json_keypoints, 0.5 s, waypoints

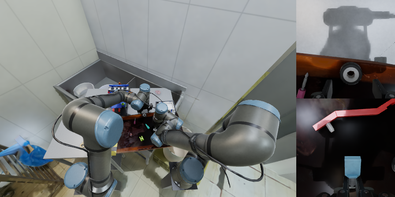R 329 -146 43, 1 4 -100, -94 34 1, 13. L 478 -57 58, -1 1 -100, 26 -97 -1, 63. Camera -92 -51 951, 63 -4 -77, -4 -100 2
{"right": {"points": [328.3, -151.4, 163.4, 344.8, -152.0, 43.3, 313.3, -140.8, 43.6]}, "left": {"points": [478.6, -57.6, 177.8, 488.5, -96.8, 57.4, 467.1, -16.5, 58.2]}}

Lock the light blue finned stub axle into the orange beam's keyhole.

{"right": {"points": [328.4, -151.2, 182.3, 338.8, -149.3, 62.4, 319.9, -142.7, 62.5]}, "left": {"points": [478.5, -57.7, 177.8, 488.4, -96.9, 57.4, 467.1, -16.5, 58.2]}}
